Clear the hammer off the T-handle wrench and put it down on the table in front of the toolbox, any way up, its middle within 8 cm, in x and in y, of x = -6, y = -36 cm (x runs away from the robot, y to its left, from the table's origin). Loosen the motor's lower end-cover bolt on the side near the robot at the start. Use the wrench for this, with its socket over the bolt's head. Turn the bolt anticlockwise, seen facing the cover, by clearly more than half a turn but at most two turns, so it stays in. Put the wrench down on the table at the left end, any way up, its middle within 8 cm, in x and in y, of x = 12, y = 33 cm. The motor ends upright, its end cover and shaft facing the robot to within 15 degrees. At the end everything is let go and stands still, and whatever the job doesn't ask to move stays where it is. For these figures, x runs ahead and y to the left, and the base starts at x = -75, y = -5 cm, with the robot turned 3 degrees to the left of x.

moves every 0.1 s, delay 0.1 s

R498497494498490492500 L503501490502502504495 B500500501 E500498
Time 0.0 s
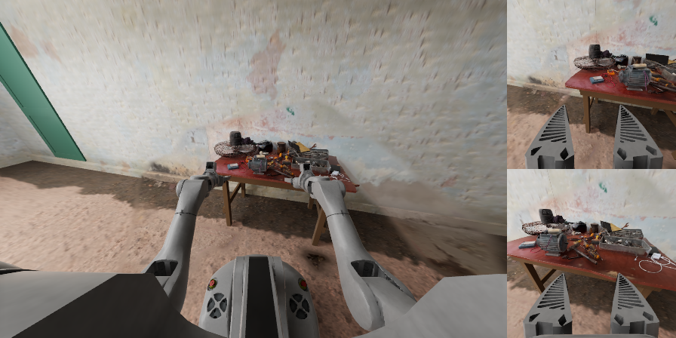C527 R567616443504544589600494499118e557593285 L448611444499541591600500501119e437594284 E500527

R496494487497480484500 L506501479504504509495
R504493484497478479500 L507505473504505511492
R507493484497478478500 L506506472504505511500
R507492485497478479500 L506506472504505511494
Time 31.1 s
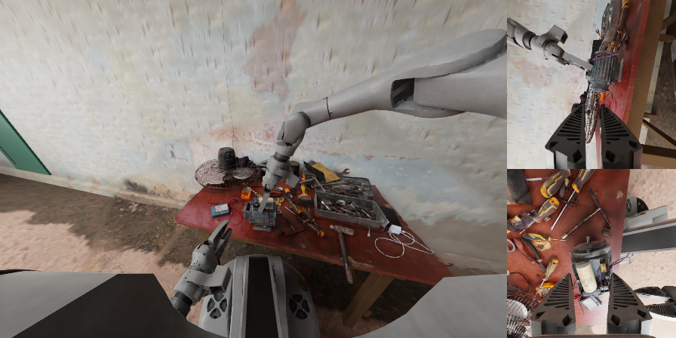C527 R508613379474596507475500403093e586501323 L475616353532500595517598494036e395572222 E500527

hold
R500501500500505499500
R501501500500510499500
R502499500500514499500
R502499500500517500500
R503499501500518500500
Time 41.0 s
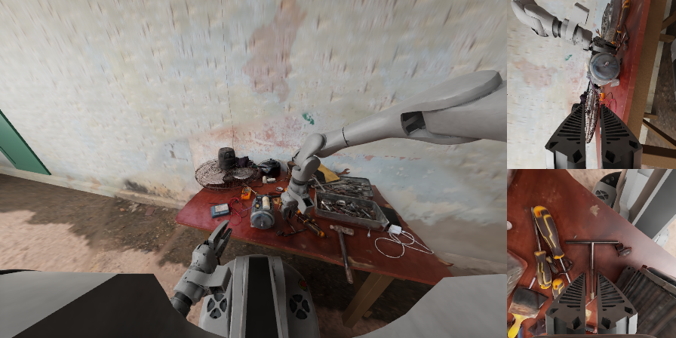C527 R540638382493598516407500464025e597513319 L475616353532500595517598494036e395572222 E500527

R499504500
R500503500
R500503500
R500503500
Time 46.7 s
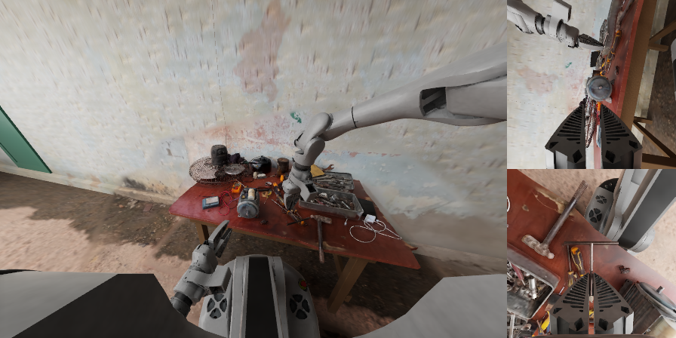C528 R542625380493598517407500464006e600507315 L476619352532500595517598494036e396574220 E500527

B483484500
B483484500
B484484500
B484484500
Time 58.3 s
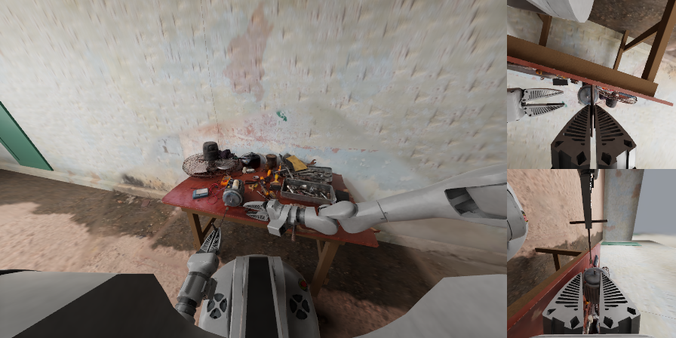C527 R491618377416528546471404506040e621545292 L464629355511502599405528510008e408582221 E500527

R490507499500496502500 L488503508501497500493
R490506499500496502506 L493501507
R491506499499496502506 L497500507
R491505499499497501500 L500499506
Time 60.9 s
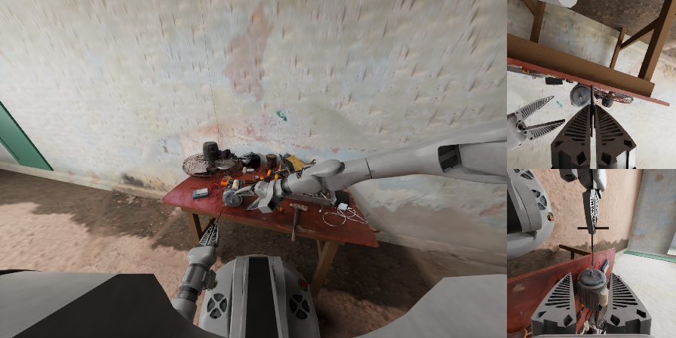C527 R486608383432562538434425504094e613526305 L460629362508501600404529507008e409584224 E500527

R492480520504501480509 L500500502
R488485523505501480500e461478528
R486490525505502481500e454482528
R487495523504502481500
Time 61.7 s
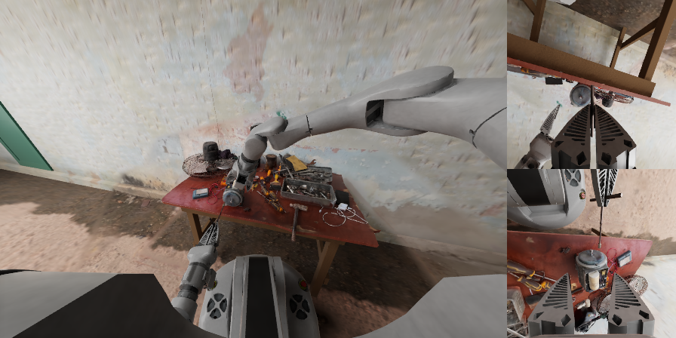C527 R480602401478585548404472505101e576511323 L460629362508501600404528507008e409585225 E500527

R484502521504500484500
R486511519502500487500
R494513511501500492500
R496514505
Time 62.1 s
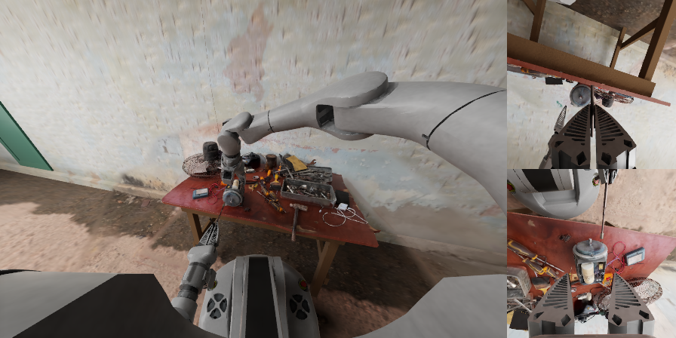C527 R475603408492586551401488505101e556513324 L460629362508501600404528507008e409585225 E500527

R501516507
R501516508
R502510505
R502508504
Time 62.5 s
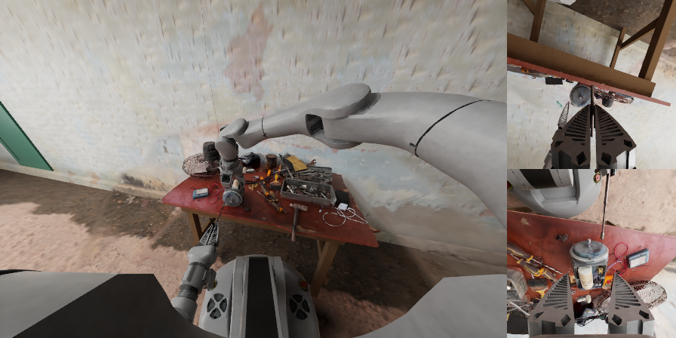C527 R474609411493586551401489505101e552517323 L460629362508501600404528507008e409585225 E500527

R502508505
R502509505
R502508504
R502507504
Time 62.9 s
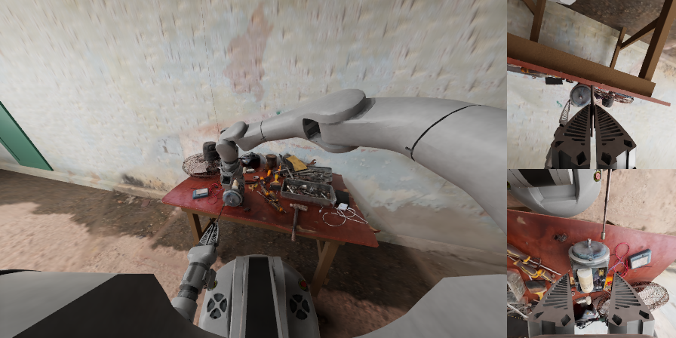C527 R474611412493586551401489505101e551520323 L460629362508501600404528507008e409585225 E500527

R502507504
R502507504
R502505503e499509500
R502503502e500507500
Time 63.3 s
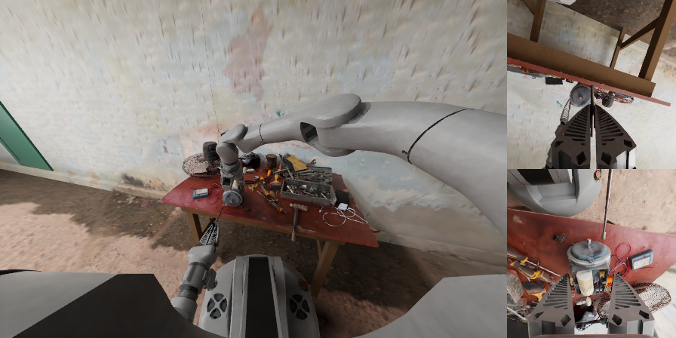C527 R474613413493586551401489505101e550521323 L460629362508501600404528507008e409585225 E500527

R503503501
R504501502
R503500502
R503500502
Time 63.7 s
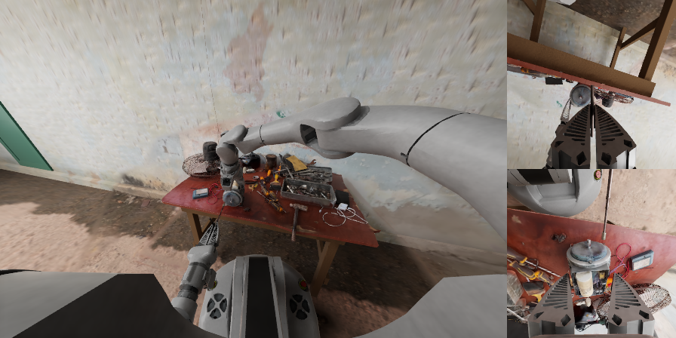C527 R474613413493586551401489505101e550523323 L460629362508501600404528507008e409585225 E500527

R502500502
hold
hold
hold
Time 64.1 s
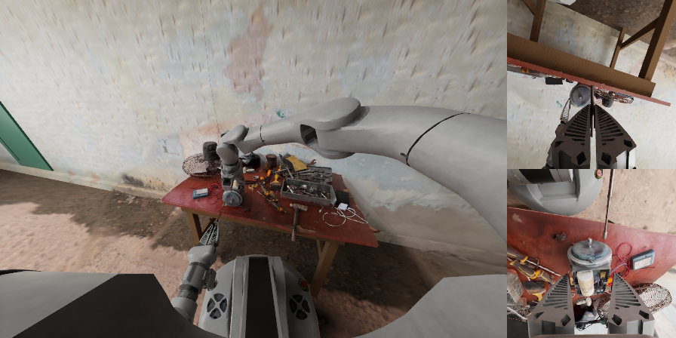C527 R475613413494586551401490505101e550523323 L460629362508501600404528507008e409585225 E500527

hold
R500501500500500500495
R500501500500500500495
R500500500500500500491
R500500500500500500491
R500500500500500500491
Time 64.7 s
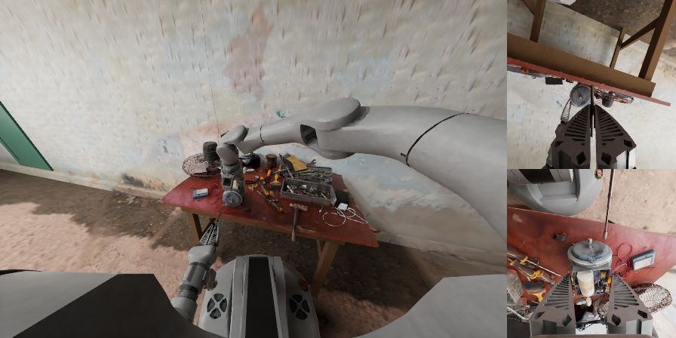C527 R475614413494586551401490505090e550523323 L460629362508501600404528507008e409585225 E500527

R500500500500500500491
R500500500500500500491
R500500500500500500491
R500500500500500500495
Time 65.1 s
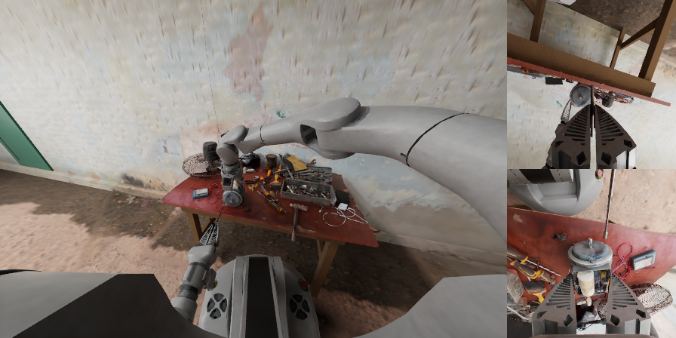C527 R475614413494586551401490505086e550523323 L460629362508501600404528507008e409585225 E500527

R499500500500500500495
R500500500500500500495
R500500500500500500506
hold
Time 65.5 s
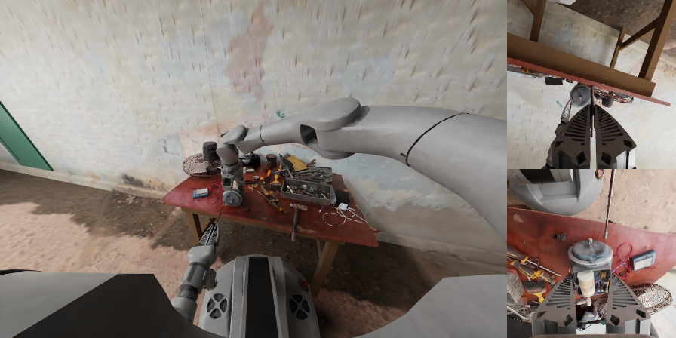C527 R475614413494586551401490505086e550523323 L460629362508501600404528507008e409585225 E500527

hold
L500500502
L499500503
L498501504
L498501504
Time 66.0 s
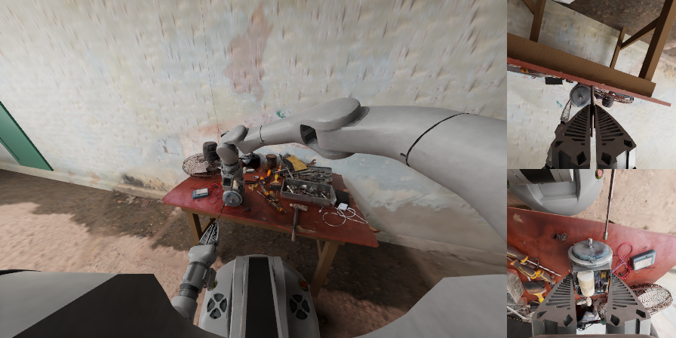C527 R475614413494586551401490505086e550523323 L460630363508501600404529507008e409585225 E500527

L499500504
L500499504
L500500502
hold
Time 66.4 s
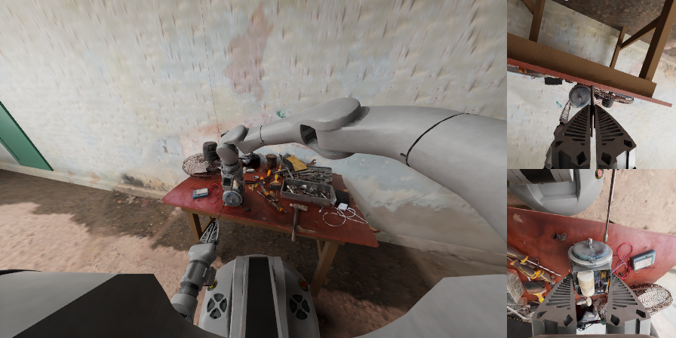C527 R475614413494586551401490505086e550523323 L460630364508501600404528507008e409585226 E500527

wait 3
L500499501
hold
L500500502
L500500502
L500500502
L500501502
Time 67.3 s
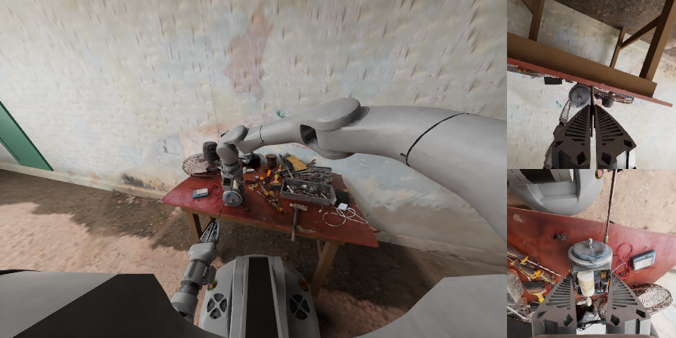C527 R475614413494586551401490505086e550523323 L460629365508501600404529507008e409585226 E500527

L501500503
L501500502
L500500502
L500500502
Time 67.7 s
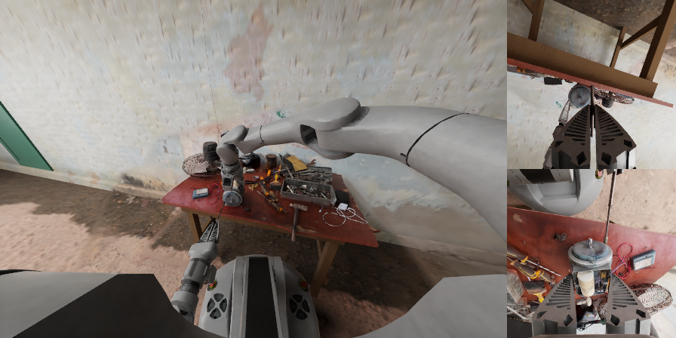C527 R475614413494586551401490505086e550523323 L460630366508501600404529507008e409585227 E500527

L501500502
L501500502
L500500502
L500500502
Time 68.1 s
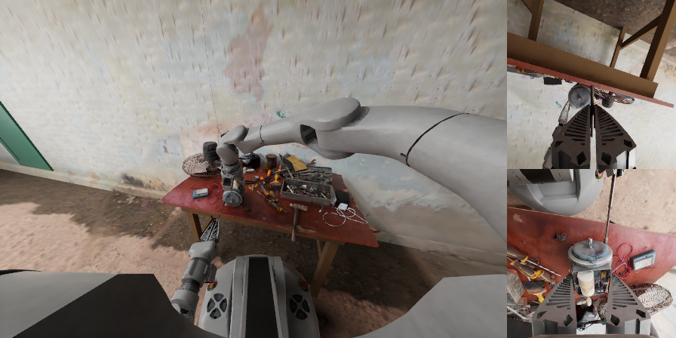C527 R475614413494586551401490505086e550523323 L460630367508501600404528507008e409586227 E500527

L501500502
L501500503
L500500500
L500500500
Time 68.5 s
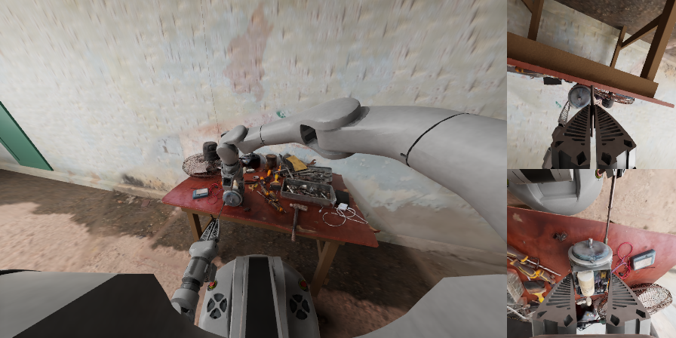C527 R475613413494586551401490505086e550523323 L460630367508501600404528507008e409586228 E500527

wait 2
L500500500500500496493
L500500500499500491493
L500500500499500486493
L501500500499500482493
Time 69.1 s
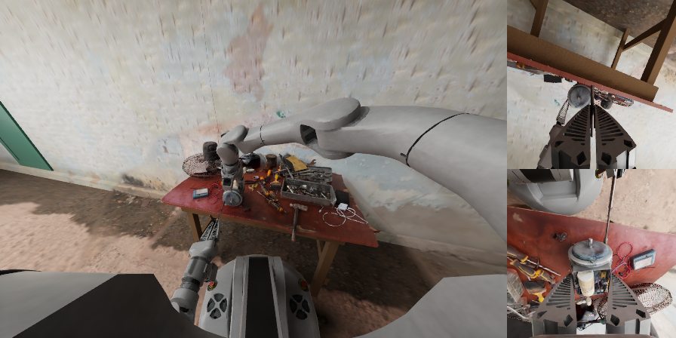C527 R475613414494586551401490505086e550523323 L460630367508501600407537507008e410586227 E500527

L501499500499500478493
L501499500498500476493
L501499500498500475493
L501499499498500475493
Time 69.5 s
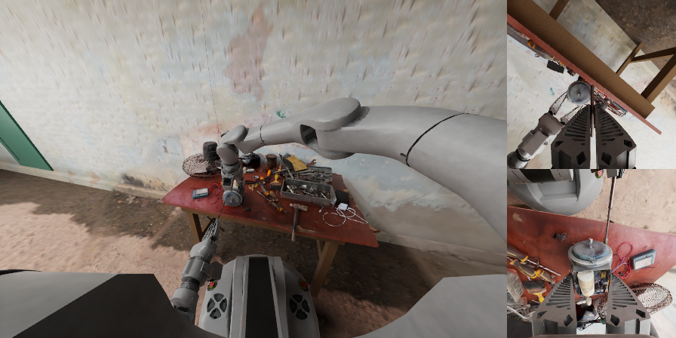C527 R475613414494586551401490505086e550523323 L460630367508501600424565506008e411587227 E500527

L501498499499500475493
L501498499499500475493
L501498499498500475493
L501498499498500474493
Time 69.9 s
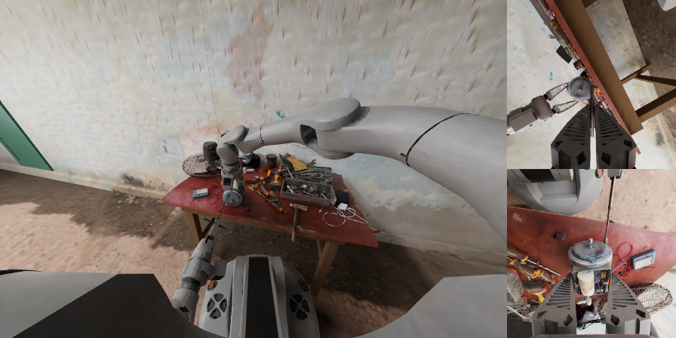C527 R475613414494586551401490505086e550523323 L461630367509501600457590503008e412587225 E500527

L501498499499500474493
L501498499499500475493
L501498499499500475493
L501498499498500475493
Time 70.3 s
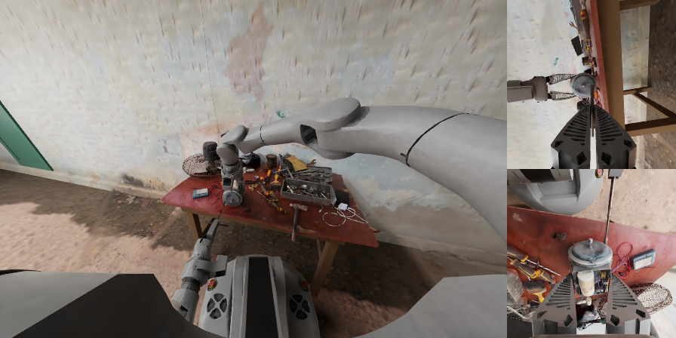C527 R475613414494586551401490505086e550523323 L461629367509500600489599501008e412586223 E500527

L501498499498501475493
L501498499499501475493
L501498499499500475493
L501499499499500475493
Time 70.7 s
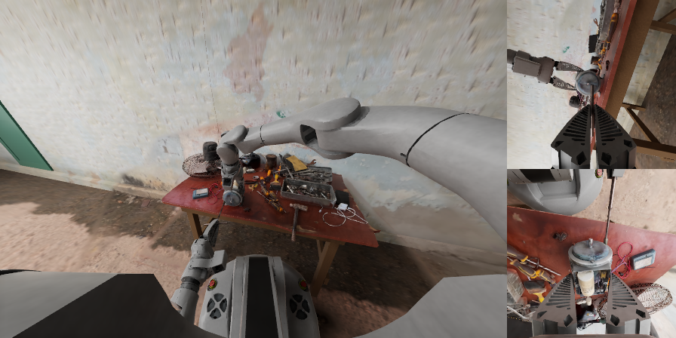C527 R475613414494586551401490505086e550523323 L461629367509500600526597498008e413586220 E500527

L501499499499500474493
L501498499498500474493
L501498499498500475493
L501499499499501475493
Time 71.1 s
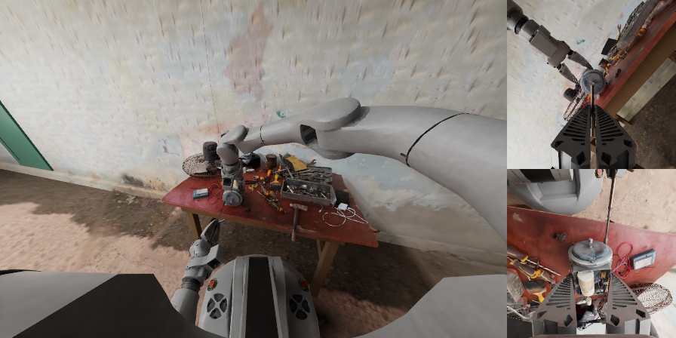C527 R475613414494586551401490505086e550523323 L461628367509500600559580495008e414586219 E500527

L501500499499501475493
L501499499499500475493
L502499500498500475493
L501499500498501474493
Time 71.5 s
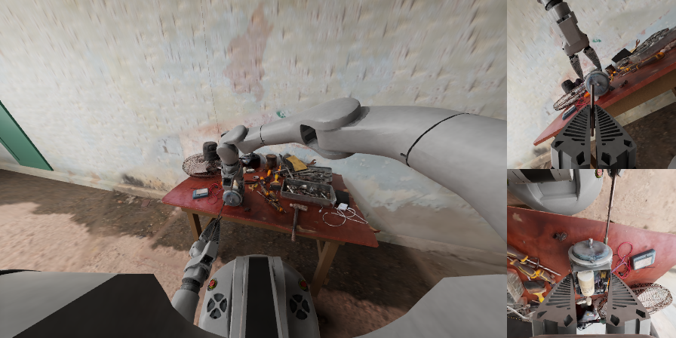C527 R475613414494586551401490505086e550523323 L461628367508499600587549493008e415587218 E500527

L501499500499501474493
L501499500499500475493
L501498500499500475493
L501498500499500475493
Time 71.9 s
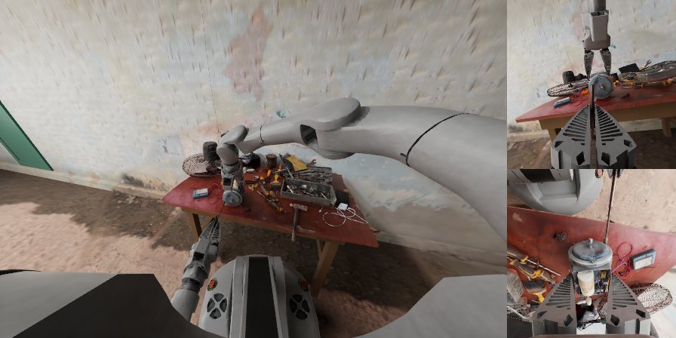C527 R475613414494586551401490505086e550523323 L460627367508499600599513492008e418588217 E500527

L502498500499500475493
L502498500499500474493
L502498500499501474493
L501497500499501475493
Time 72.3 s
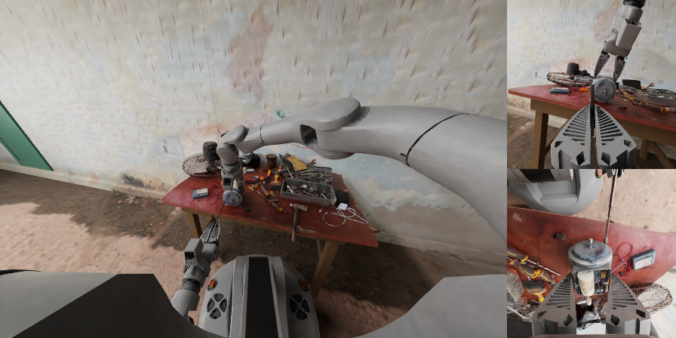C527 R475613414494586551401490505086e550523323 L460627367508499600597476492008e420589217 E500527

L501497500499500475493
L502497500499500475493
L502497499499500475493
L502497499499500475493
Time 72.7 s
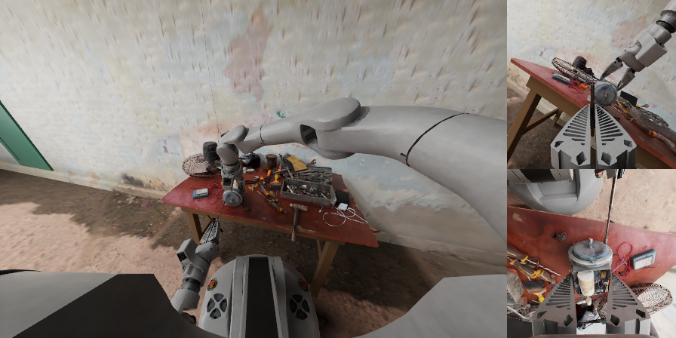C527 R475613414494586551401490505086e550523323 L459628367508499600584446493008e422590216 E500527

L502497499499500474493
L502497499499500474493
L501496499499501475493
L501496499499501475493
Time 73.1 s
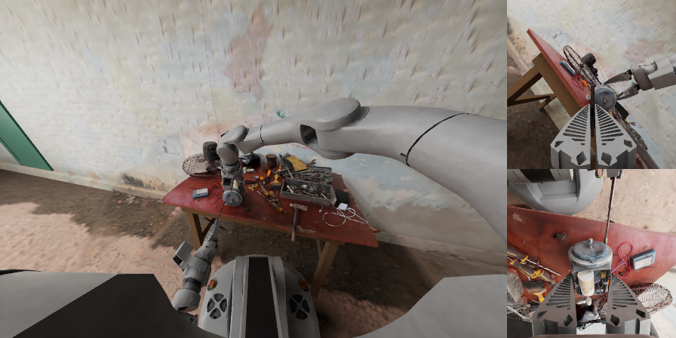C527 R475613414494586551401490505086e550523323 L459628367507499600554416495008e424590214 E500527

L501496499499500475493
L501496500499500475493
L501496500499500475493
L500497499499500475493
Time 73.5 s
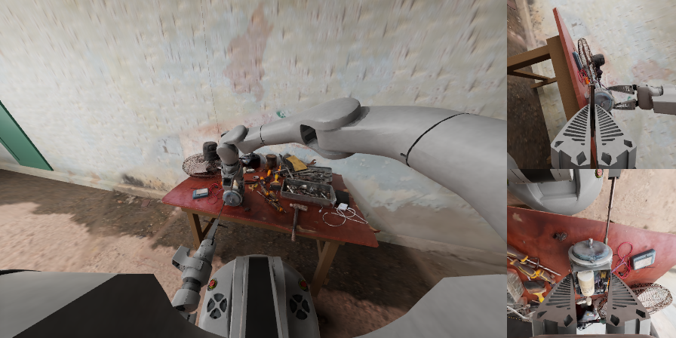C527 R475613414494586551401490505086e550523323 L459628367507500600524403498008e426590212 E500527

L500497499499500475493
L500497499499500475493
L500497499499500475493
L500497499499500475493
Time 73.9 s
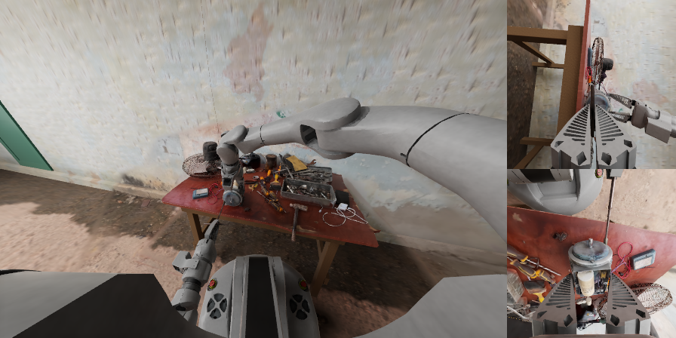C527 R475613414494586551401490505086e550523323 L459629367507500600483402501008e428589210 E500527

L499497499499500476493
L499497499499500478493
L500499499499500488493
L500499499500500497493
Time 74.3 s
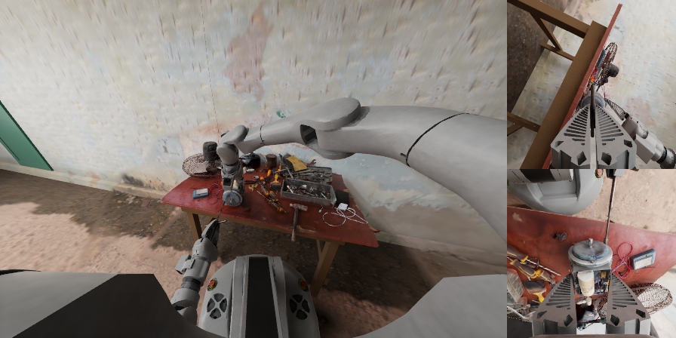C527 R475613414494586551401490505086e550523323 L459628367507500600456410503008e429589209 E500527

L500500499
hold
L499500490
L499500481
L485496481500500505493
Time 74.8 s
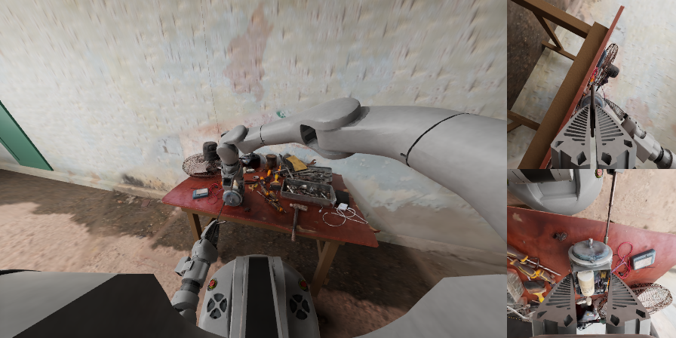C527 R475613414494586551401490505086e550523323 L458629364507500600455411503008e428588207 E500527

L472492485500500510493
L482495491500500508493
R500500499499500500517 L483496498499500508493
R500500499499500500517 L472493503499500511493
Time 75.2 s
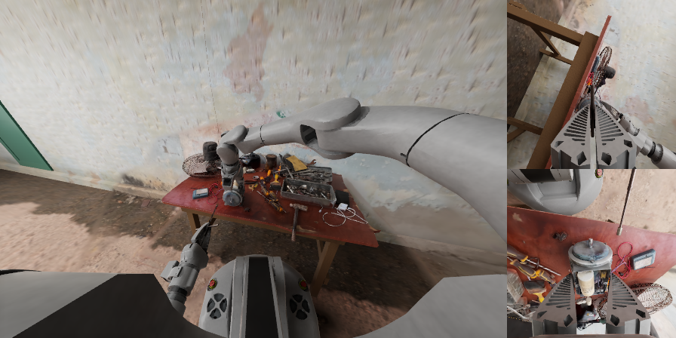C527 R475613413494586551401490505091e550523323 L449626361506501600465406503008e425584202 E500527

R499500500500500500512 L466490504499500513493
L482495502499500508493
L482495504500500508493
L472494507500500511493
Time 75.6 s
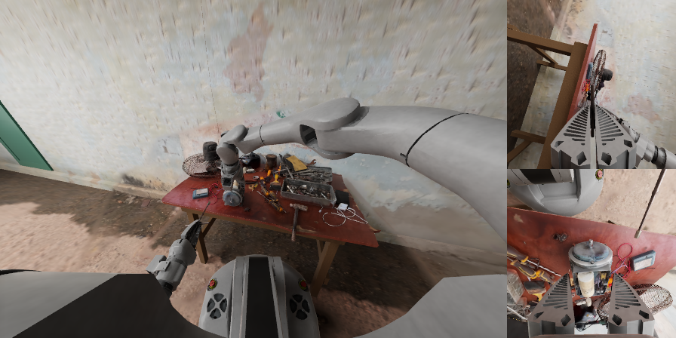C527 R475614413494586551401490505101e550523323 L439623362505502600476403504008e421581202 E500527

L466491509499500512493
R502491496501500506500 L469493513499501510493
R503483491501500511500 L472494517499501509493
R508475494502501512500e550487505 L472496520499500508493
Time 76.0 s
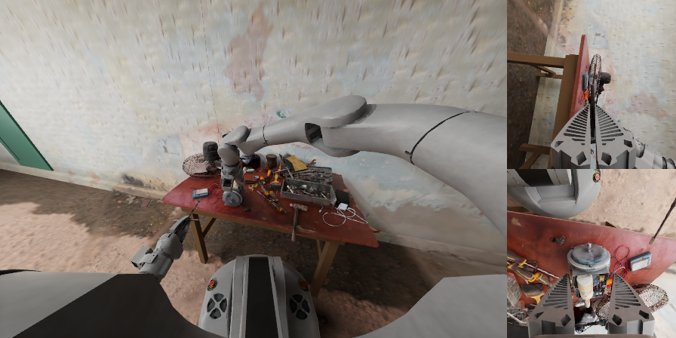C527 R474612410487585550402483504101e558521323 L425621367505505600492401506008e415580205 E500527

R513475492501501511500e550490502 L473496523499500506493
R519479488500501510500 L474498526498501505493
R520478488500500510500 L474498527498501504493
R513484495500500507500 L485497517
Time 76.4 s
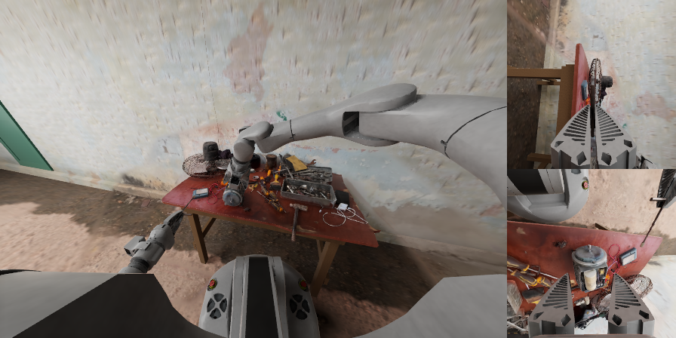C527 R478605405476583550405470504101e574517324 L415621375504508600498400508008e410580210 E500527

R518488494499500504500 L487498519
R524489486498499503500 L482502526499500500493
R530488482497499503500 L477501531498500501493
R519493489 L486497520
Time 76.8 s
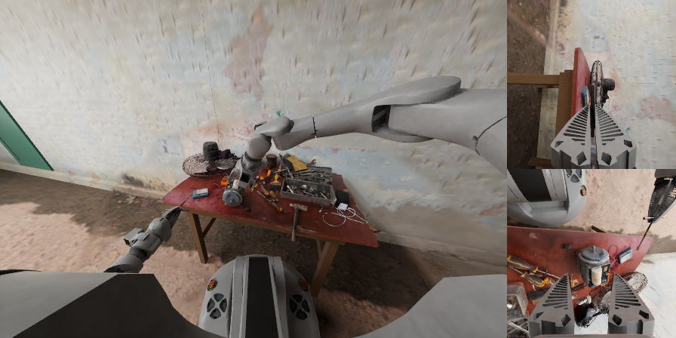C527 R487600399470583548407464505101e588514320 L407622385505511599499401511008e407581219 E500527

R519494489498500502500 L486497520
R524493483497499503500 L482502526499500500493
R531491480497498503500 L478501532
R531491480497498503500 L480500533499500500493
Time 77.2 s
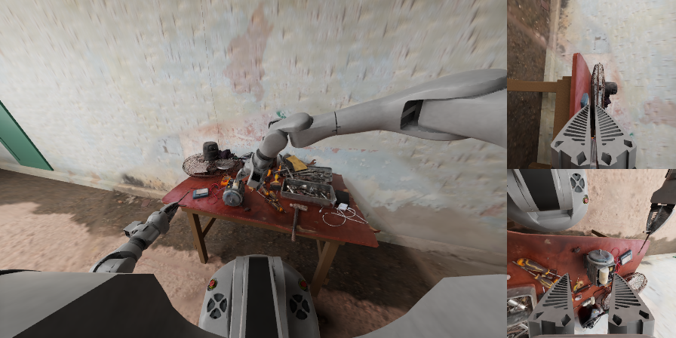C527 R494598393467583545408461505101e598512316 L401623393504512599500401512008e404582228 E500527

R530491480497499503500 L480500533498500501493
R530490480496499503500 L479499533
R518493488498499502500e520505485 L487497521
R507496497e508505494 L488498520499500500493
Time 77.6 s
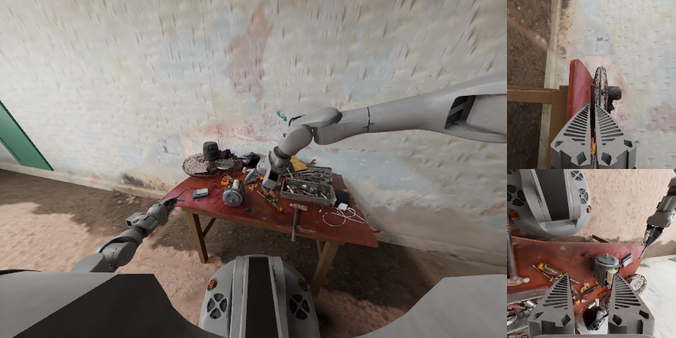C527 R505594386463584541410457506101e610512308 L392624405504514599501401514008e402581242 E500527

R502502498 L487502523
R501502499 L484501525
R501502499 L488498519500500500493
R501501499 L492501514
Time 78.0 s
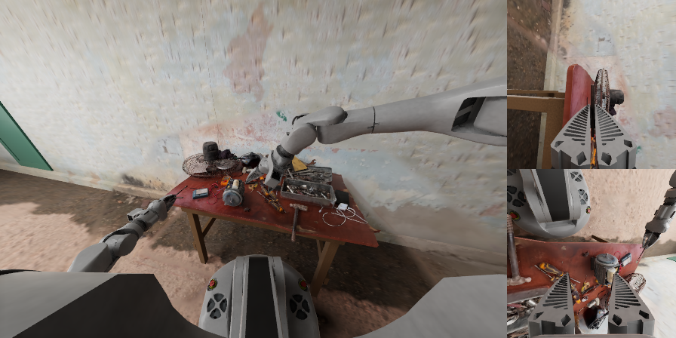C527 R505594385463583541410457505101e612513307 L387625413504516599499401516008e401580250 E500527

L495506511
L496506510
L496503508
L498503506
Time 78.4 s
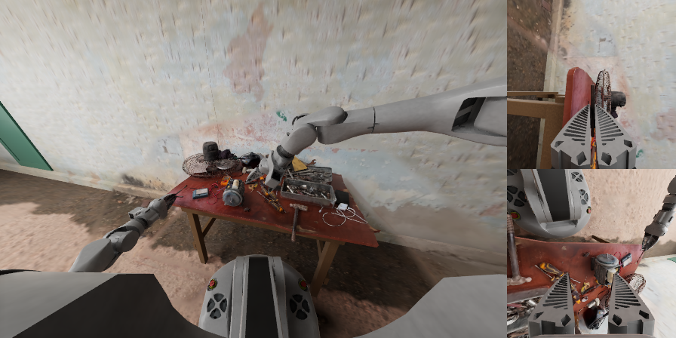C527 R506594385463584540410457505101e612513307 L385628417504516599499401517008e401579256 E500527

L499504505
L499504505
L499504505
L499504505
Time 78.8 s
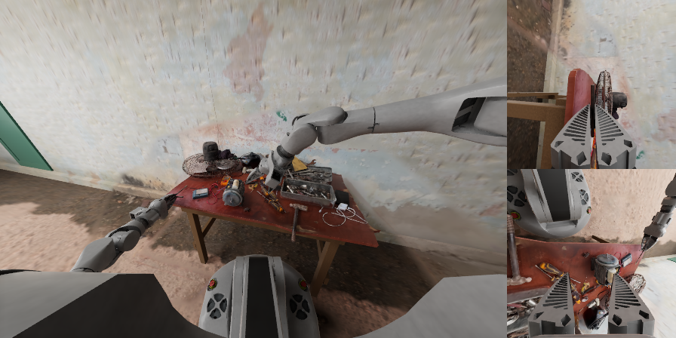C527 R506594385463584540410457505101e612513307 L385630418504516599499401516008e401579259 E500527

L500503503
L500501502
hold
hold
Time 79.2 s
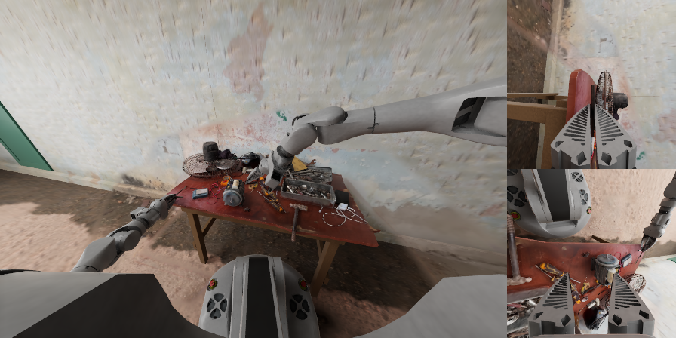C527 R506594385463584540410457505101e612513307 L384631419504516599499401516008e401578261 E500527

hold
hold
hold
hold
hold
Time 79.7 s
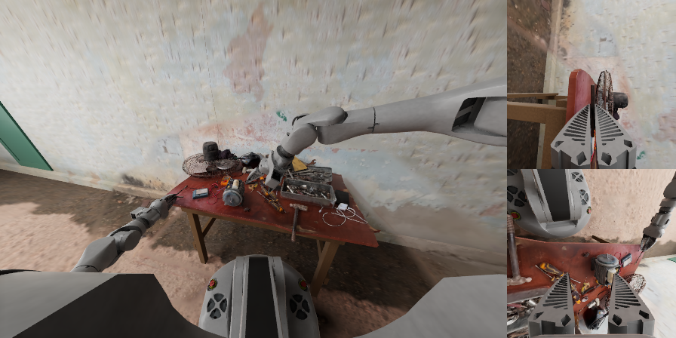C527 R506594385463584540410457505101e612513307 L385631419504516599500401516008e401578261 E500527

L501496502492500501517
L501493504485501502517
L499490504483500502522
L498493504482500501510
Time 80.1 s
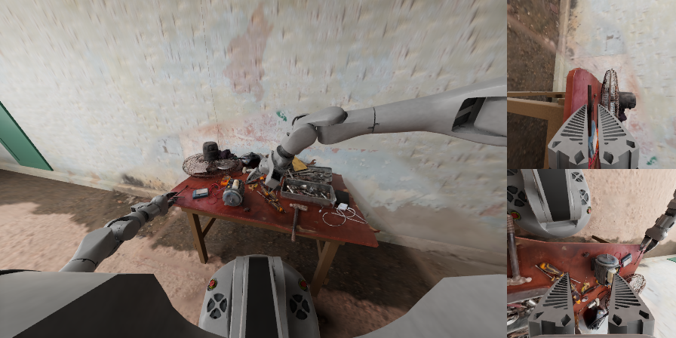C527 R506594385463584540410457505101e612513307 L385631420505531595502405531025e399577260 E500527

L499494505482500501509
L498494506483499501505
L500496506483499500500
L500498505483500500500
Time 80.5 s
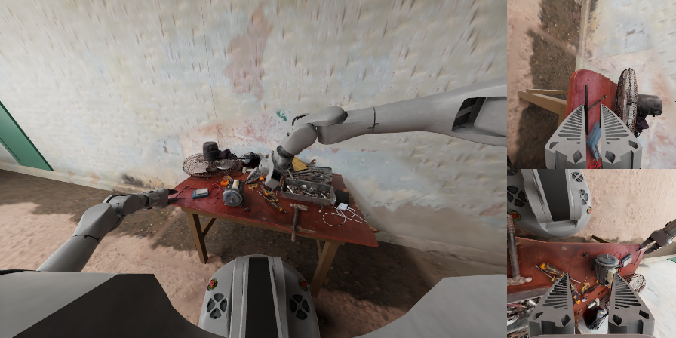C527 R506594385463584540410457505101e612513307 L386633420504559581504419559035e397571268 E500527

L498497504483499501500
L497498503484499501500
L497497499491499500500
L497496494e493490498
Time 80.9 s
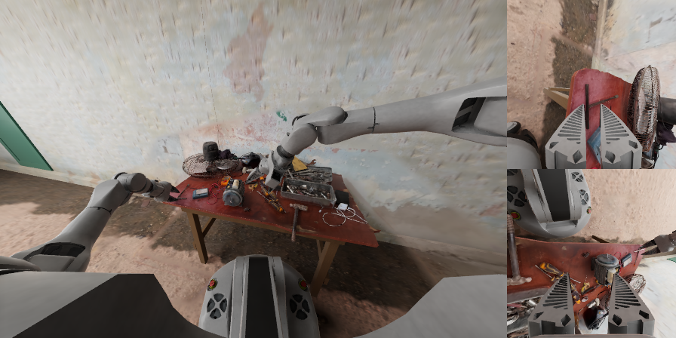C527 R506594385463584540410457505101e612513307 L385633421502574567505433574035e397565277 E500527

L499496484e488495482
L495495475
L497489467
L499484462
